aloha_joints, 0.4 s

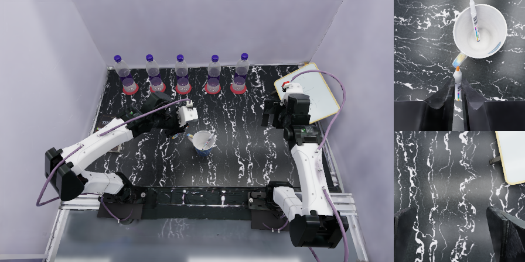R joints 1 51 53 -38 0 2, 276 -296 227, 81 2 -59, 2 -100 0, 90. L joints -41 71 62 -37 18 30, 224 63 198, 30 -67 -67, -95 -26 -17, 9. Camera -214 -38 958, 49 5 -87, 6 -100 -3
[-0.711, 1.241, 1.080, -0.641, 0.312, 0.525, 0.10, 0.026, 0.898, 0.918, -0.660, -0.008, 0.029, 0.99]

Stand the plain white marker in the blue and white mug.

[-0.830, 1.293, 1.155, -0.423, 0.257, 0.292, 0.00, 0.026, 0.898, 0.918, -0.660, -0.008, 0.029, 1.00]
